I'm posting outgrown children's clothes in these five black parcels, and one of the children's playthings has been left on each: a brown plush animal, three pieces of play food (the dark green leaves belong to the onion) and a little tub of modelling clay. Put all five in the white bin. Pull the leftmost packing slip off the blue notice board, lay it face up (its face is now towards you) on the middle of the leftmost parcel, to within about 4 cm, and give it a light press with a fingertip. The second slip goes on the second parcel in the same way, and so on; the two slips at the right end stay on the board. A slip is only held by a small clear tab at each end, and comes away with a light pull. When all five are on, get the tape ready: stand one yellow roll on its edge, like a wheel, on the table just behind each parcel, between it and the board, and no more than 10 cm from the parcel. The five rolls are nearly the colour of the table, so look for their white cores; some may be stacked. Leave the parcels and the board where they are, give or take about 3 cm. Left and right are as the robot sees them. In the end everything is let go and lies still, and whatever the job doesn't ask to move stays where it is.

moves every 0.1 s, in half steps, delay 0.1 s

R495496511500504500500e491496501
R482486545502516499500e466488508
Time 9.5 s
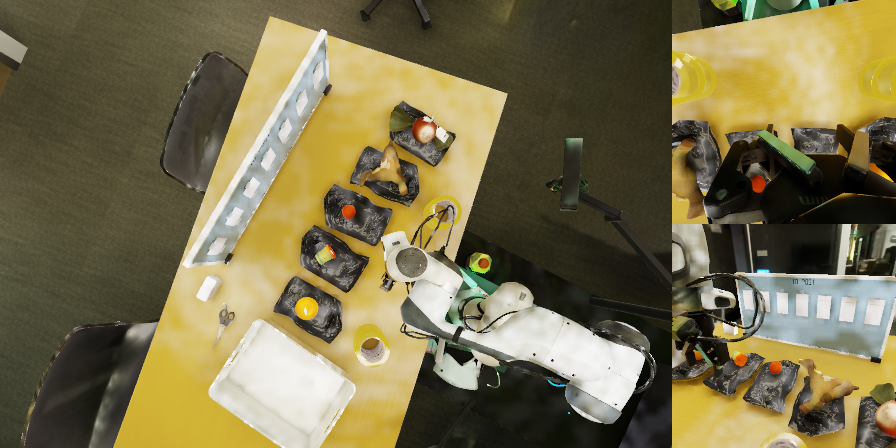C586 R541815236501600492451493413088e642724185

R466474598502536499500e428478522
R452464665505556497500e384470544
R445464728506572495500e348468573
R451474778506584494500e325474608
R462490714504564493500e360484597
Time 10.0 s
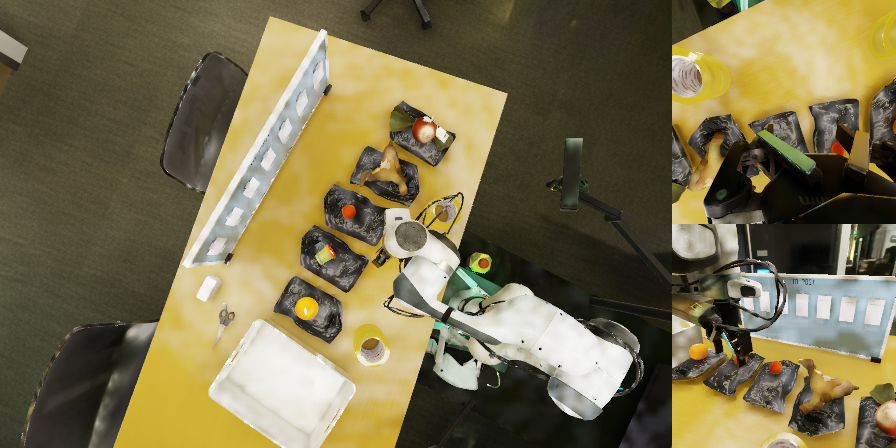C586 R536808262497600495426494433088e630722191

R477504733503566490500e363498619
R496512747505572491500e375514635
R519516773507578492500e385528651
R520514709506558494500e418526619
R530522695504552493500e431534617
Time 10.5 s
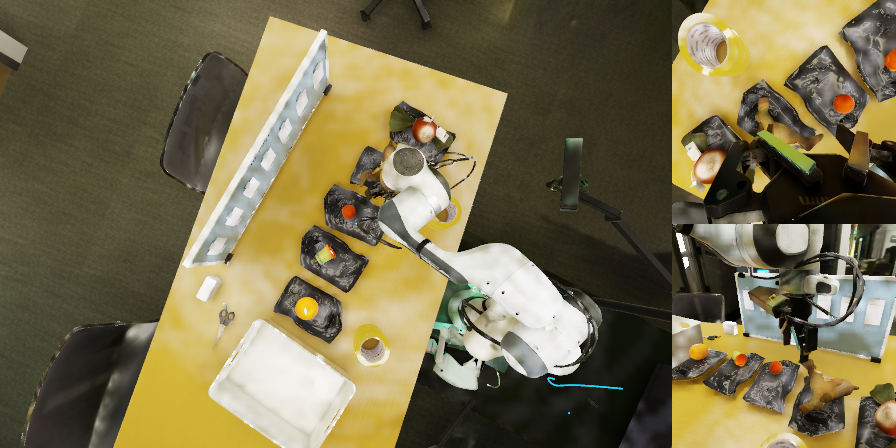C586 R538810305498600497404497471088e611722209

R531522664504548495500e448536603
R526516633506538495500e464532583
R517508589503524497500e476524558
R504502549503514497500
R494494521503508497500
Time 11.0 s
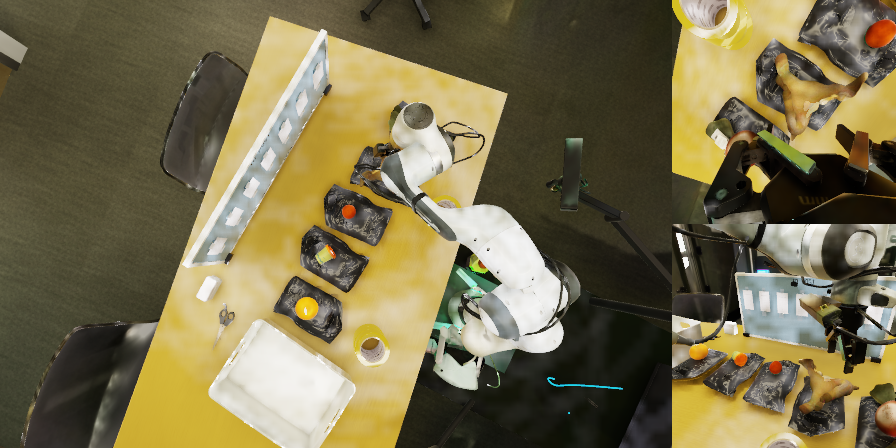C586 R544815326499600499400498490088e603726223

R493490510503506497500
R496492507
R500494506
R503496505
R503498505
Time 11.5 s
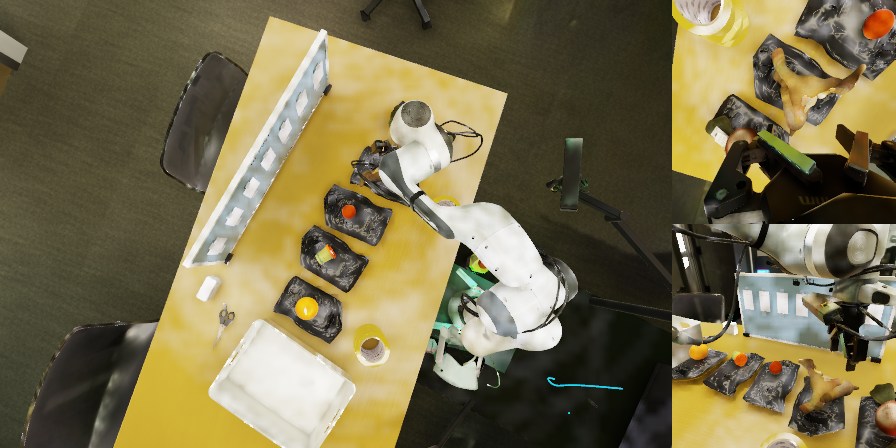C586 R543814327499600500400499492088e603727224

R503500503
R504502501
R504502499
R503500497
R501498496
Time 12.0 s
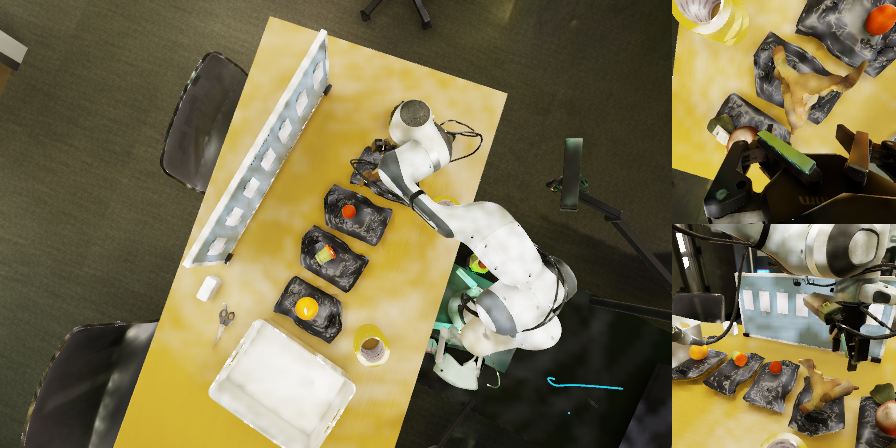C586 R543814327500600500400500493088e602727225

hold
hold
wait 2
R499530498500496500500
R497560497500492500500
R495570496500490500500
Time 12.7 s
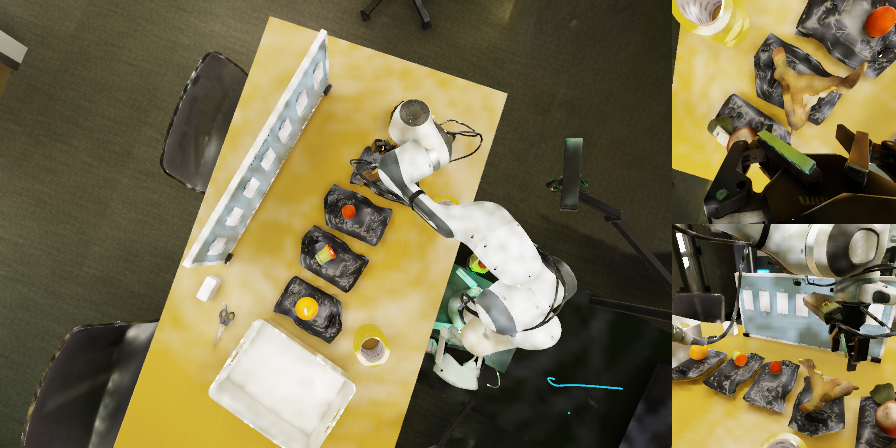C586 R543815327501600499400501493088e602728226

R494588500502490501500
R493596502503488503500
R495584503505490504500
R497576503505490504500
R499566502505492504500
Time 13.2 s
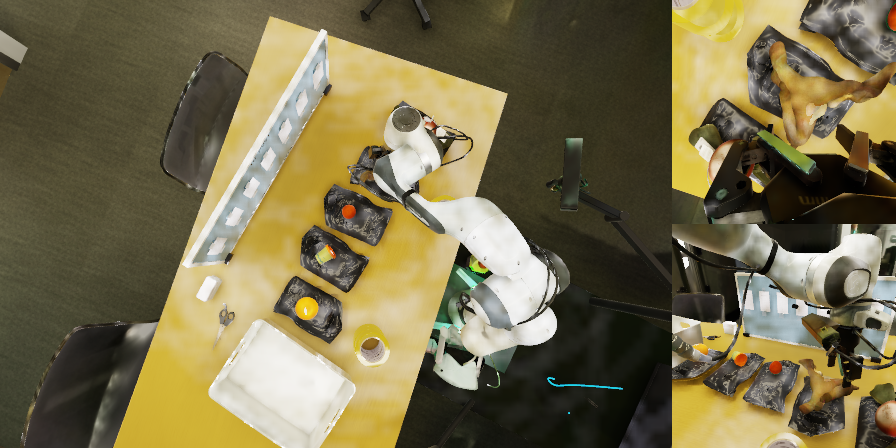C586 R542831326502600498401502490088e600730229

R499556502505494504500
R501552502505494504500
R501548504505494504500
R501548504505494504500
R501534504505494504500
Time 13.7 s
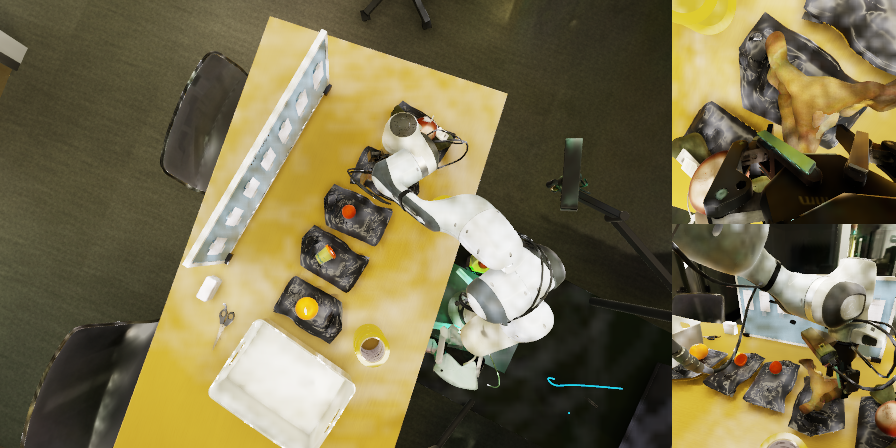C586 R542840326502600498401502490088e598731231

R501522504505494504500
R501512504505494504460
R501506504505494504460
R501504502505494504460
R502504501503496503460
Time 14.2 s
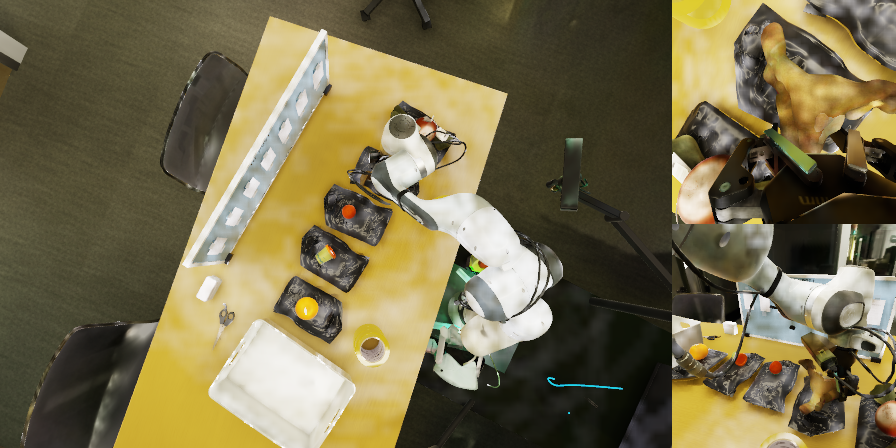C586 R542842327501600499401501488067e598732232

R505504497501498502460
R504504493500498500460
R504504493500500500460
R504506493500500500460
R504504493500500500460
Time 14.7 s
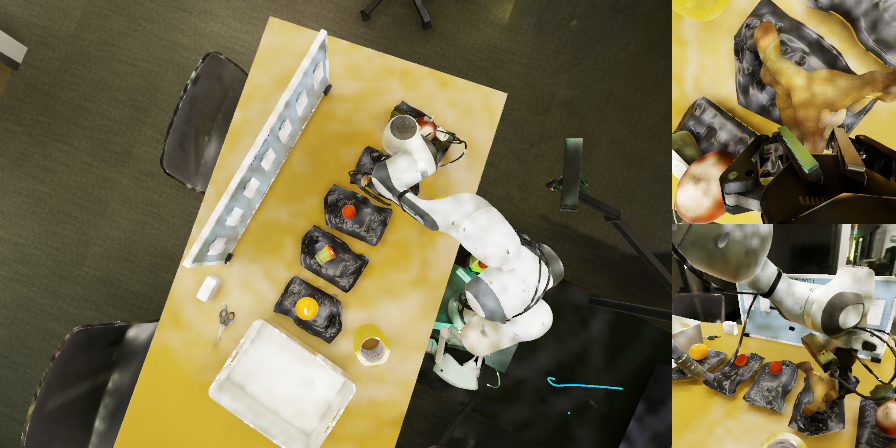C586 R542842327500600500401500487050e598731232

R504504493
R504504493
R504504493
R504504493
R504476493
R504448493
R504406493
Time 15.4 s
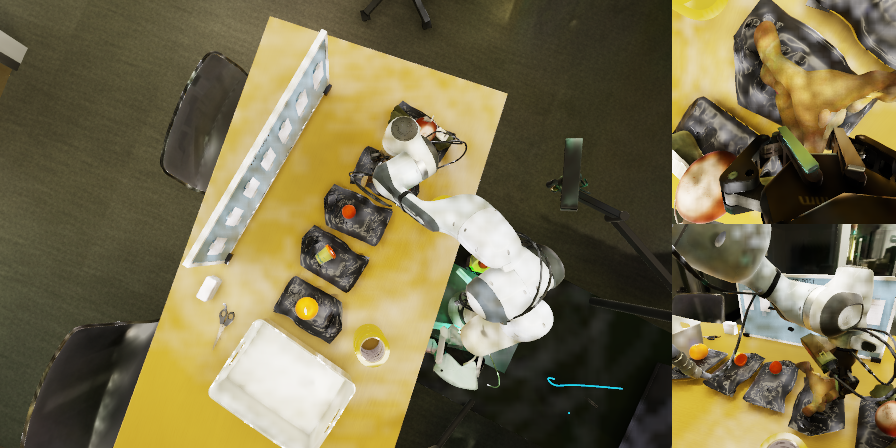C586 R542841327500600501401500487049e599730230

R504368493
R501338496
R501326498
R500370500
R498420499
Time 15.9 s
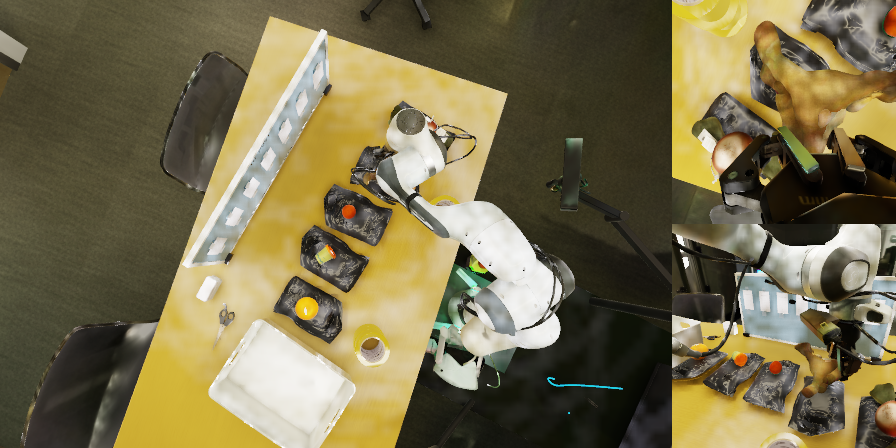C586 R542818326499600502401500487049e602727225

R498464501
R498486501
R498490501
R497488503
R494488505
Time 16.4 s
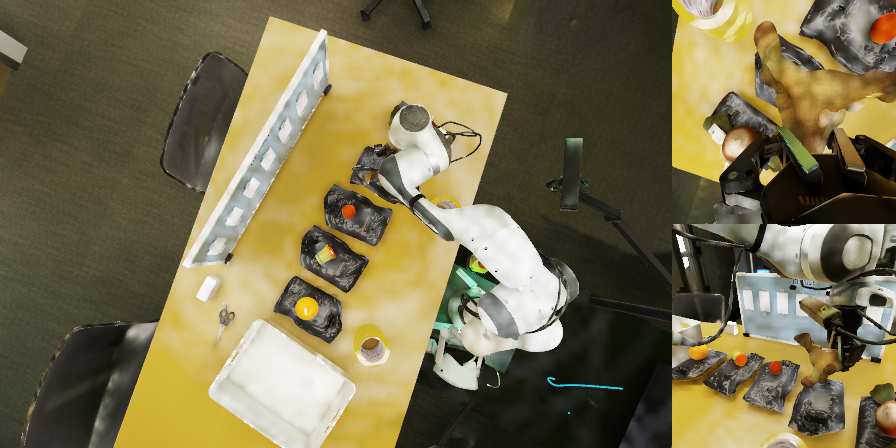C586 R543815326500600501401500487049e603727224

R494488506
R494494506
R494498505
R498502501
hold
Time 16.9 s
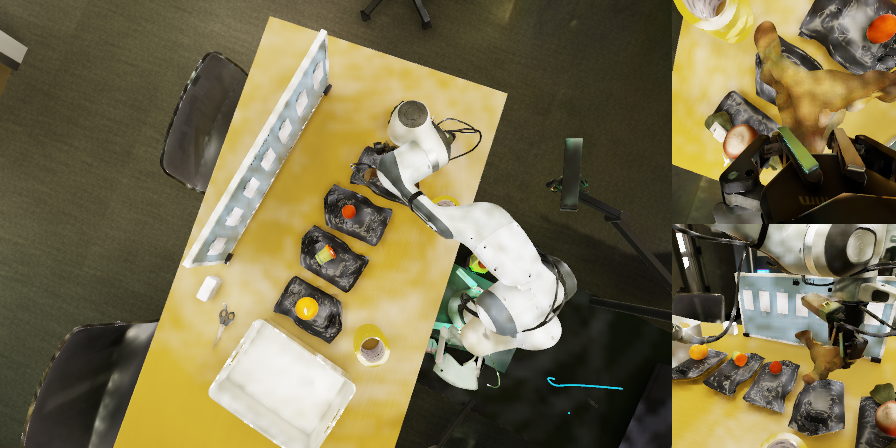C586 R542814327500600500401500487049e602727225

hold
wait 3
R486498490e499500498
R449498470500492500490e489500495
R393496434500482500490e476502491
R329496387500470500490e461504484
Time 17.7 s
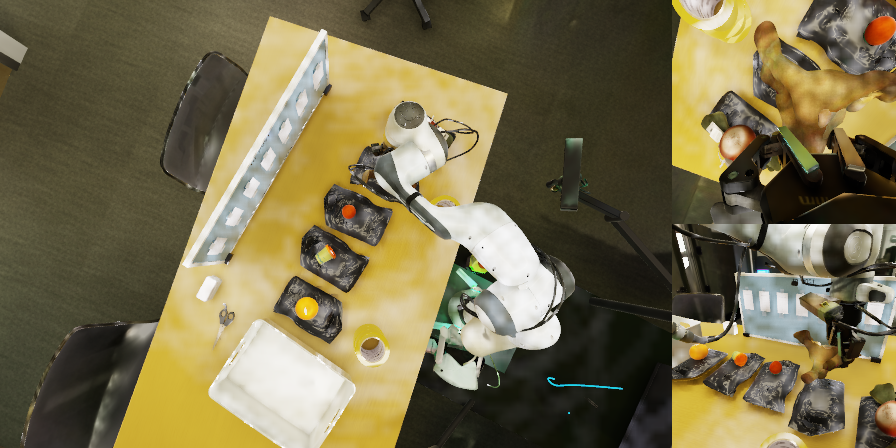C586 R537814324500600500401500483049e600728224

R276494336500460500490e446508477
R328496370501472498490e458506485
R315498333501470498490e450510479
R305496290501462496490e444512470
R353498336501472496490e455510478
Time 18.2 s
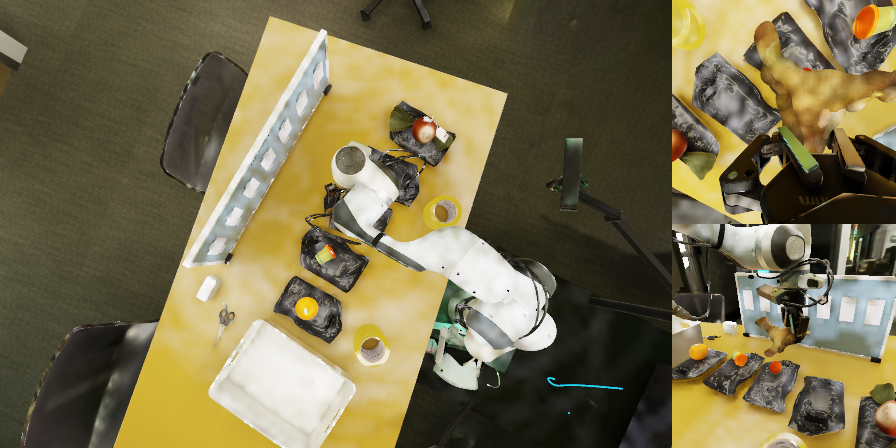C586 R499813292500600499410499457049e593728219

R334496276503464497490e448512465
R335494220503456497490e444512451
R378494283503466497490e455512461
R381492225505462497490e453512448
R399490185504456499490e454514438
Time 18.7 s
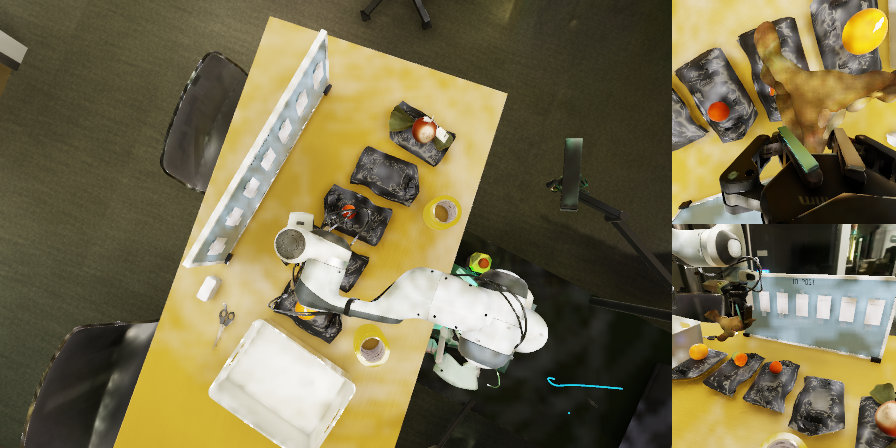C586 R470811242501600499426500433049e584730210

R431494261502468499490e464512453
R447492220504464499490e466512441
R474490201504460499490e470512434
R484494280502472501490e477512451
R503492258502470501490e480512444
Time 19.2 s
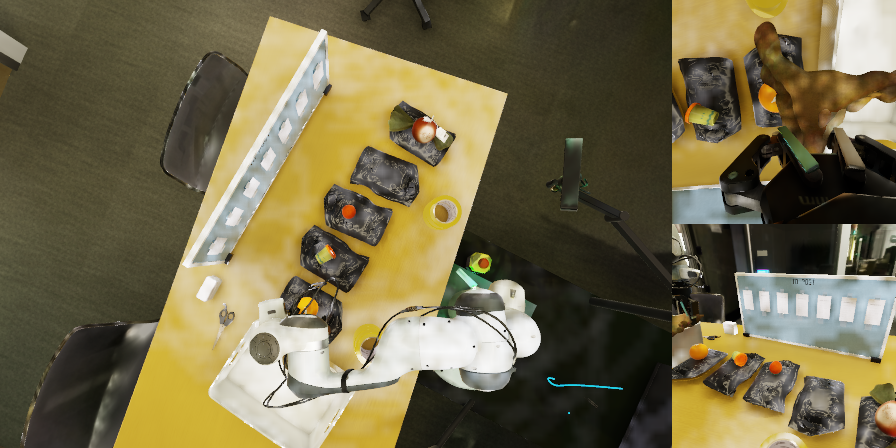C586 R461809184501600499448500414049e579731198

R522492264502470501490e484512443
R535490262502470501490e486512442
R539492288504474501490e489510447
R530494354504484501490e493510462
R513498431504494501490e491508483
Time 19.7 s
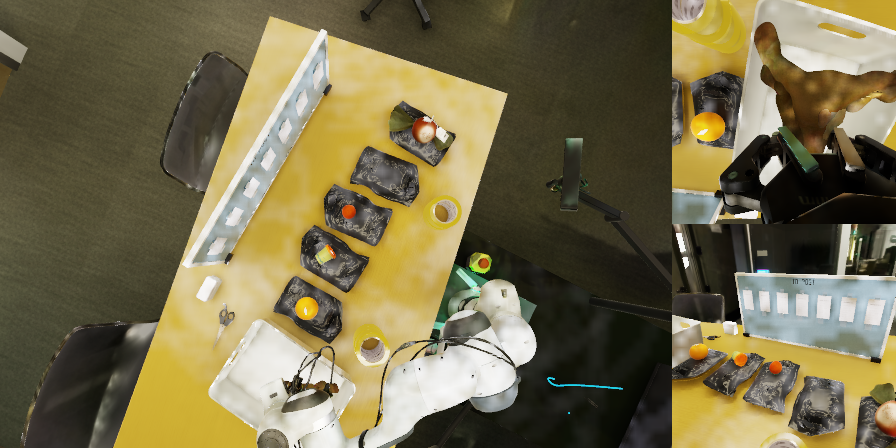C586 R468807140501600499468499405049e578732188

R496500484
R489502509
R488502511502506501490
R491502508
R494500505
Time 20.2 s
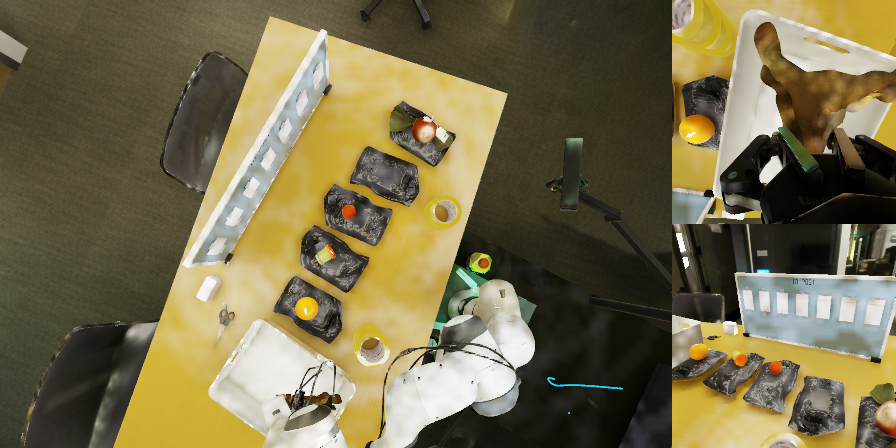C586 R468807138500600500469500405049e577733186

R496500501
hold
hold
hold
hold
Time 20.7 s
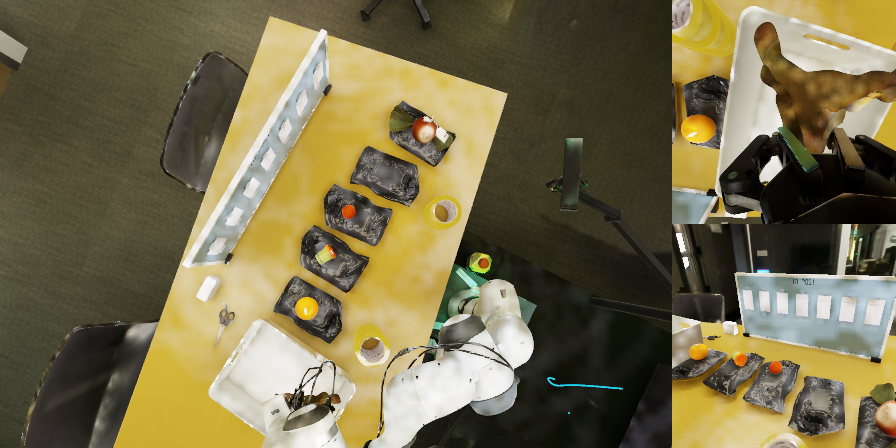C586 R468807138500600500468500405049e577733187

hold
hold
R502530501
R504560501
R504582501
R502598501
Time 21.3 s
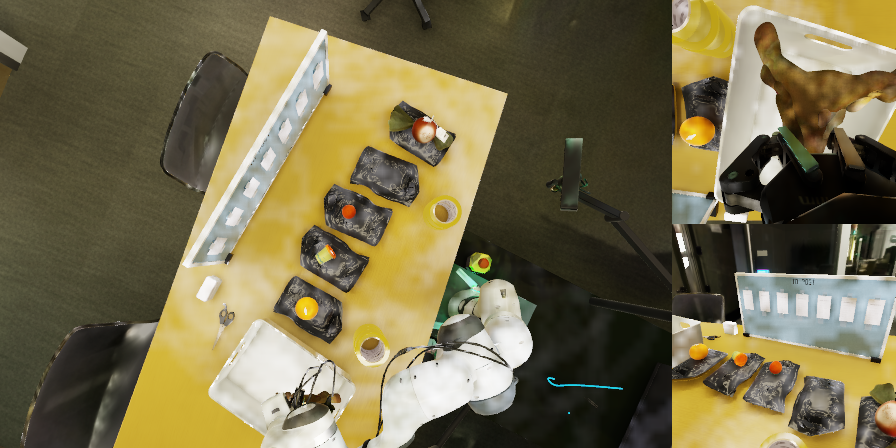C586 R468812138502600501468502405049e575734187

R499604502
R499598502
R501598502
R501598502498500506490
R501592504498500506490
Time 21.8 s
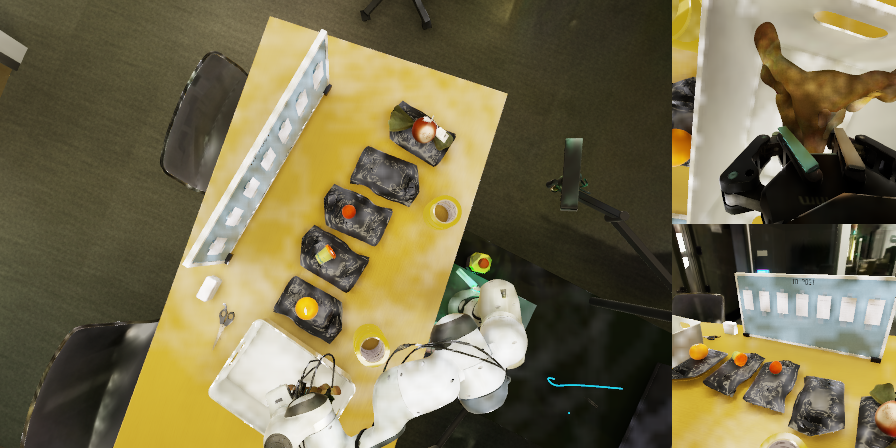C586 R468831138503600501468502405049e572736186

R501594504498500506490
R498596506498502506490
R498586506498502506490
R498576506498500506490
R498568506500500506490
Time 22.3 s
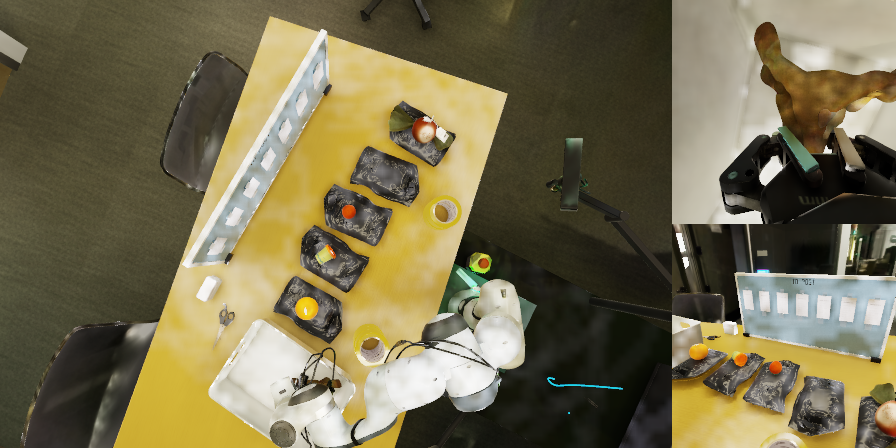C586 R469847138503600500468501405049e568739186

R498544508500500506490
R498526506500502506490
R498510506500502506518
R498502506500500508518
R498502506500500508518
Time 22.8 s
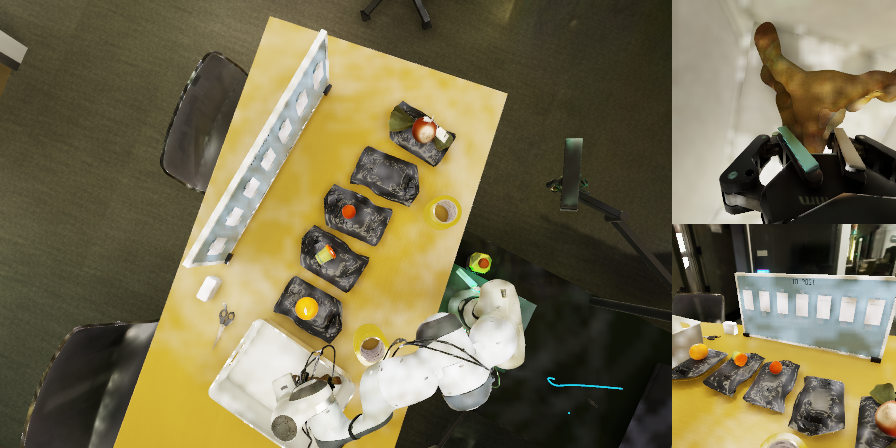C586 R469853138503600500468501405055e566741186

R498502506500500506512
R504502507
R506498508
R507496504
R506494502
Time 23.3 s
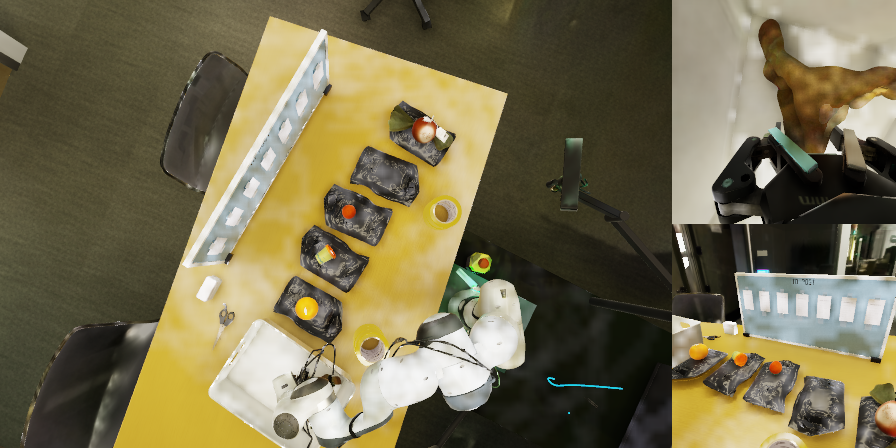C586 R468854139501600500468500405068e566741186

R504494501
hold
hold
hold
R498478499
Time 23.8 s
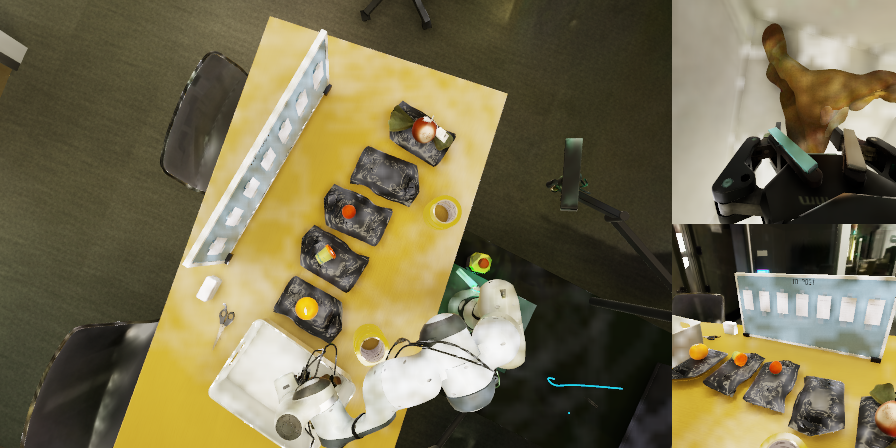C586 R468852139500600501468501405068e569739186

R499450498
R499412498498500499505
R502382499499500498505
R507360496499500496511
R511350493498500493507
R512350489496498493512
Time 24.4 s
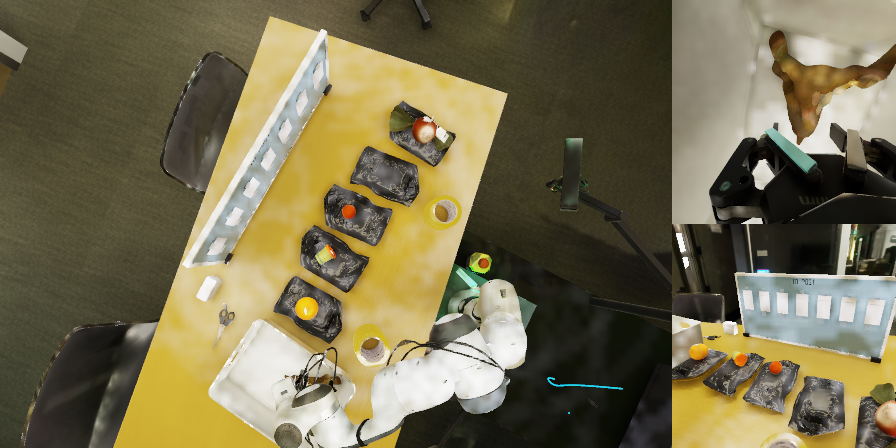C586 R467833140496600502467501406080e574735187

R510354486494498492506
R508358486495496490507
R507360485493496489500
R505404485493494489500
R505446485493494489500
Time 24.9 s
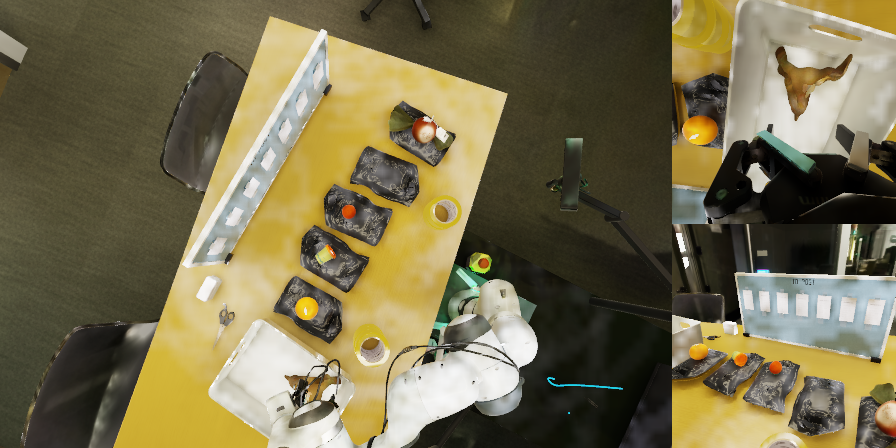C586 R468806140496600503465501406088e579731187

R505484485493494489500
R507502485493494489500
R505504485493494489500
R505504485495494490500
R500502487494494492500
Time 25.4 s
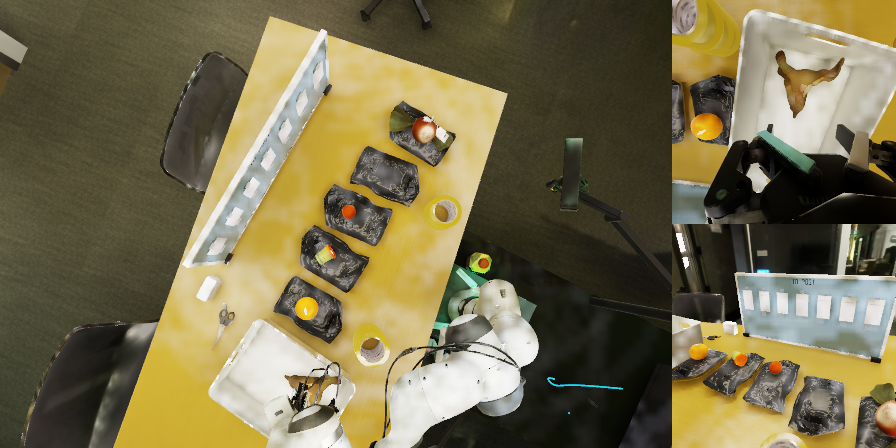C586 R469804140498600502466501406088e579731187

R497500491495496494500
R495500496
R496500501
hold
hold
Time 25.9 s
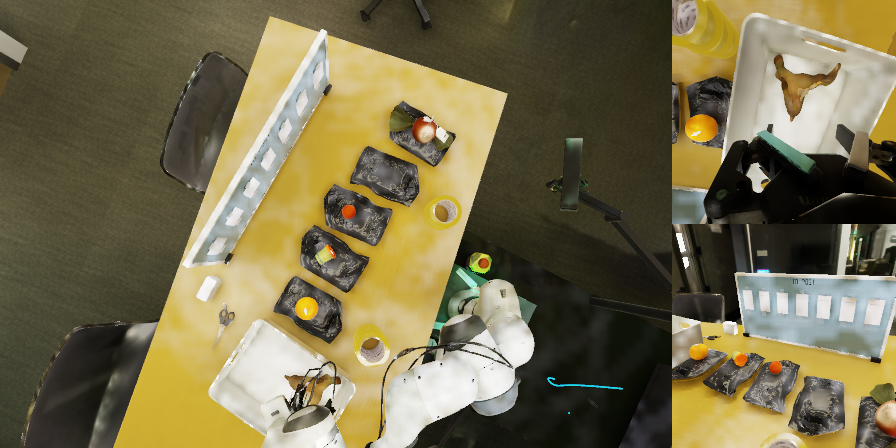C586 R468805138501600500468500405088e577733187

hold
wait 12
R498500512e503498503
R486502546e501498511
R470506599500502500500e499498525
R454510666500504500500e498498541
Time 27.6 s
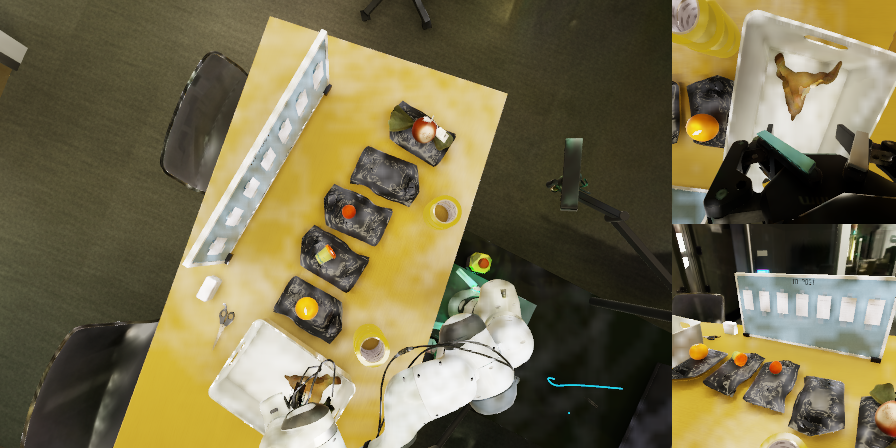C586 R466805143501600500467500406088e577733189

R445512730e497498558
R447516785500506500500e499498571
R466512709e501498552
R481514735498504501500e507498559
R499516770497504503500e514498565
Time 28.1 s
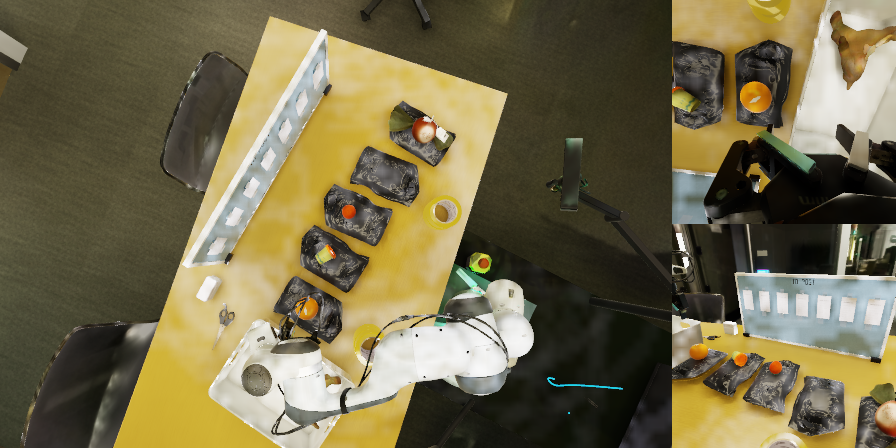C586 R458807190503600500462501408088e576733200

R504512708e512496550
R525516763496504505500e521496563
R557516806498504506500e528496571
R548512734500502506500e525496554
R586514775500504508500e535496563
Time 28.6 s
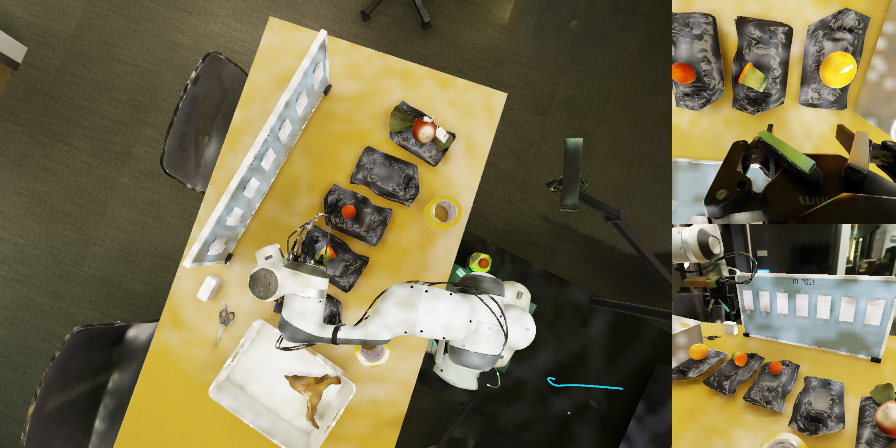C586 R466810244504600499457501410088e579733212

R625516797500506506500e545496566
R600512721500504506500e536496547
R642512748500504506500e544496553
R681514756502504507500e555496554
R638510686502502507500e543496538
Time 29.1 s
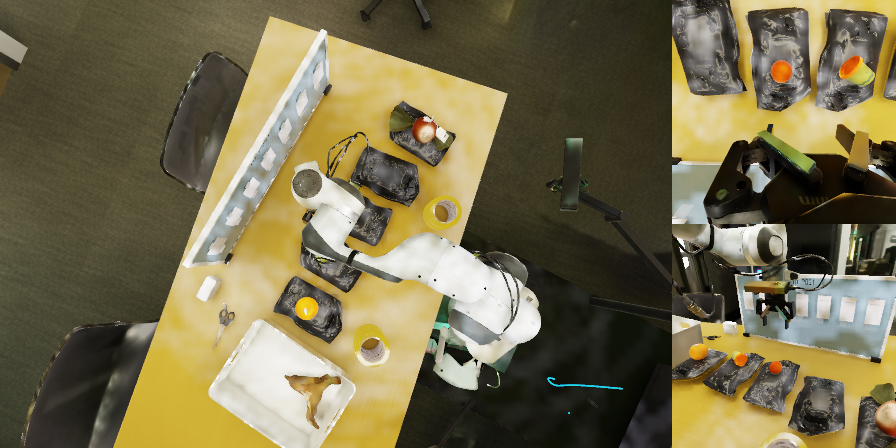C586 R492812294504600498453500412088e586733225

R678510698502504507500e553494539
R706510695504504507500e558494536
R654506639505502506500e545494524
R681506639505504506500e551494524
R691506627506502506500e552494522
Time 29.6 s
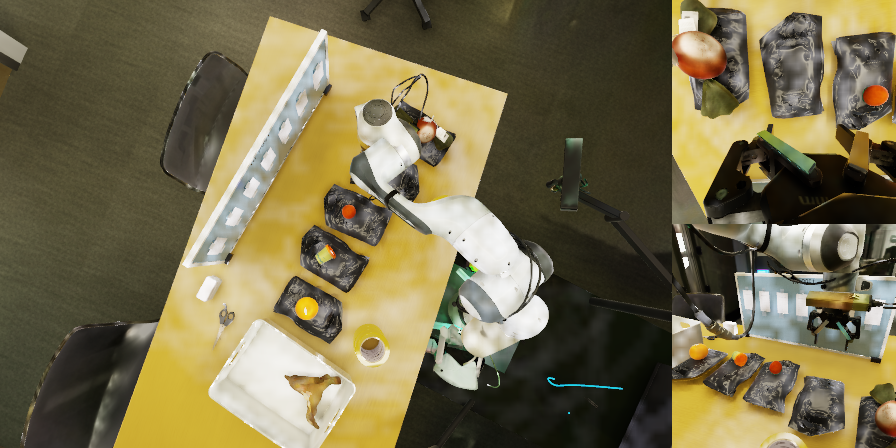C586 R531814330502600497448498415088e596733233

R708506622507502504500e555494519
R701506607507502504500e554496516
R662504579505502504500e543496511
R600504549505500504500e526496504
R538502526507498504500e511496499
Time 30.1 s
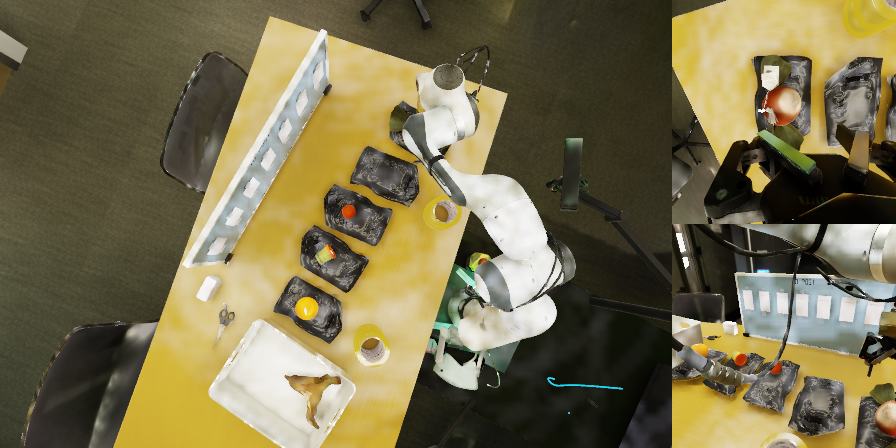C586 R570815348502600497444498417088e605733237

R498500512507496504500
R483500507507496504500
R486500506506496502500
R487500509506496502500
R487500509506496502500
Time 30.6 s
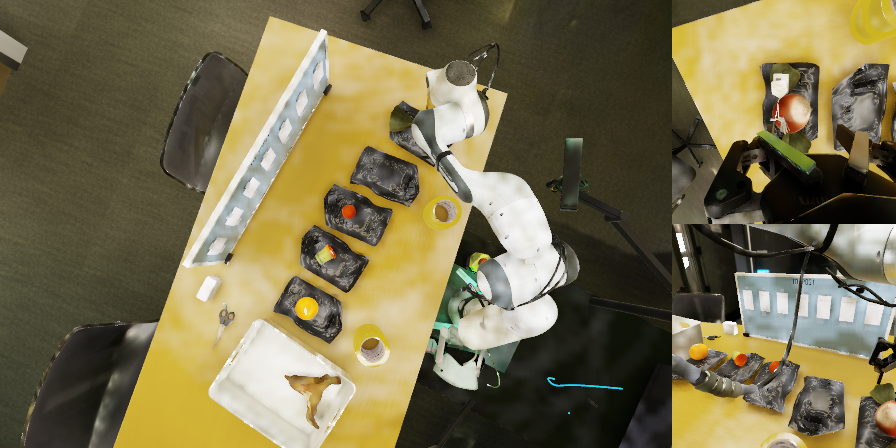C586 R571815349501600497445498417088e606732237

R489500507506496502500
R494500505
hold
hold
hold
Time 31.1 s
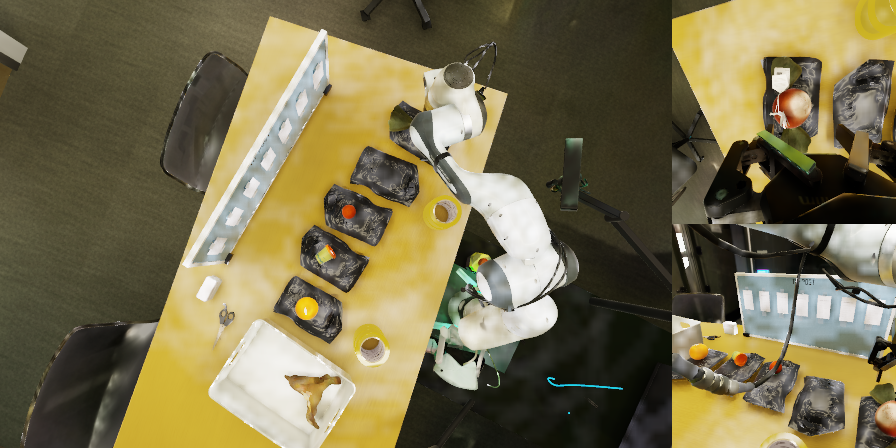C586 R569815350500600500446500416088e606732237

hold
hold
hold
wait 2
R511526505500496500500
R524554511500490500500
